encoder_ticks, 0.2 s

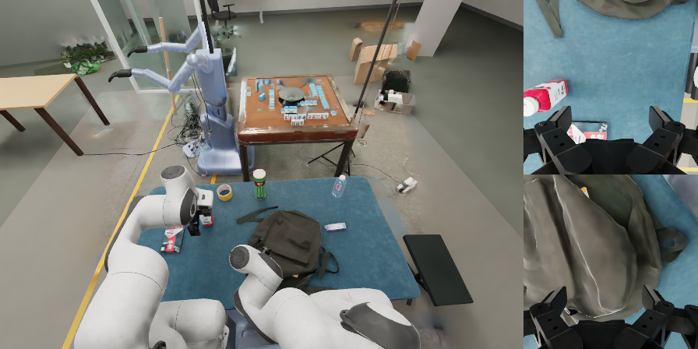R joints 0 -31 68 -165 20 146 131, 224 5 131, 24 -20 -95, -73 61 -31, 85. L joints 0 -40 -1 -152 0 113 44, 339 250 321, 1 1 -100, -100 -1 -1, 85. Camera -107 -6 1134, 65 -1 -76, -5 -100 -3
2049,1696,2818,172,2271,3708,3539,85,2052,1598,2040,317,2049,3335,2553,85

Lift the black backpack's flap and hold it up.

2033,1709,2843,173,2267,3724,3553,85,2052,1598,2040,317,2049,3335,2553,85
